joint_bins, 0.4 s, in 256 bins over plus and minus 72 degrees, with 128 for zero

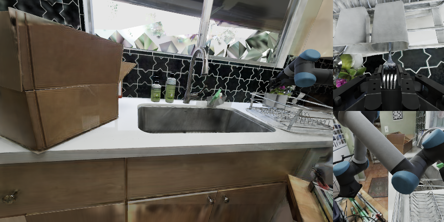R joints -206 -60 102 -179 -79 168, 752 -166 437, 72 -14 -67, 17 99 -2, 24. Camera -173 650 511, 94 -7 -33, -4 -99 10

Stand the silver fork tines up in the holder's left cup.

128 127 128 130 127 128 125
